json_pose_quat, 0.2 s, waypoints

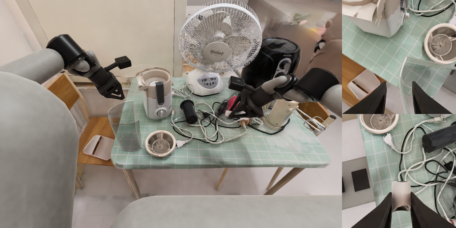R 477 -160 206, 14 56 -82, 97 -24 0, 21. L 551 246 232, 23 -38 -90, -84 -54 1, 31. Base. Camera 63 59 632, 70 0 -72, -1 -100 0
{"right": {"position": [0.477, -0.160, 0.206], "rotation": [0.185, -0.752, -0.587, -0.237], "gripper": 0.021}, "left": {"position": [0.551, 0.246, 0.232], "rotation": [0.113, 0.855, -0.467, 0.195], "gripper": 0.031}, "base": [0.000, 0.000, 0.000]}

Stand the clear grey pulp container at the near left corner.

{"right": {"position": [0.476, -0.155, 0.206], "rotation": [0.185, -0.747, -0.594, -0.233], "gripper": 0.000}, "left": {"position": [0.550, 0.252, 0.236], "rotation": [0.114, 0.855, -0.467, 0.194], "gripper": 0.033}}
